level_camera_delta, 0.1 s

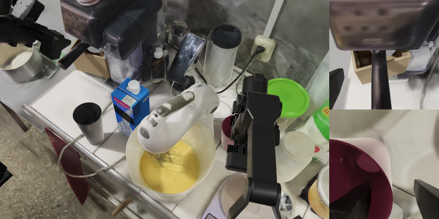R 198 695 362, 3 98 17, -20 18 -96, 38. L -290 499 580, 44 64 63, 82 1 -57, 86. Camera 789, 0 82 57, 100 0 0

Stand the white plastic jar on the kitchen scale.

R500500500500500500499 L500500500500500500500
